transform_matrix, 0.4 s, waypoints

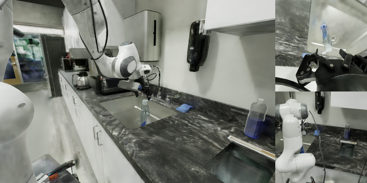R 635 9 115, 44 -2 -90, 6 100 1, 88. Camera -15 -391 372, 79 54 -27, 56 -83 0
matrix: -0.896 0.065 0.440 0.635 0.064 0.998 -0.017 0.009 -0.440 0.013 -0.898 0.115; gripper: 0.088

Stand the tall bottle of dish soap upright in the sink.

matrix: -0.898 0.068 0.434 0.619 0.065 0.998 -0.021 0.010 -0.435 0.009 -0.901 0.140
